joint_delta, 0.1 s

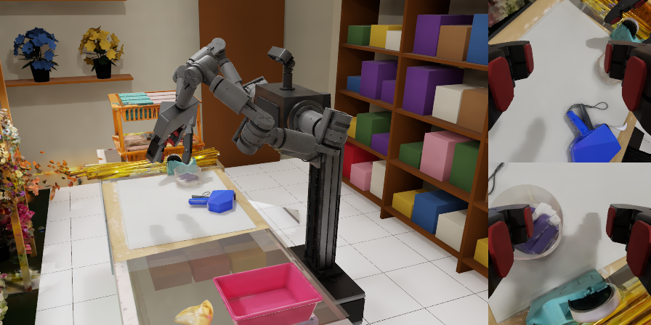R joints -111 -52 -82 108 -15 41 -60, 552 -236 117, 25 44 -86, 86 -51 0, 106. L joints -18 88 -28 -42 -103 87 3, 638 24 262, 16 -64 -75, -83 -50 25, 106. Torso joints 572. Base. Head 0 50. Camera 909 1748 832, -32 -88 -34, -94 34 0

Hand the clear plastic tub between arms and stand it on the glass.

R452497500538493421494500 B500500500 E500500
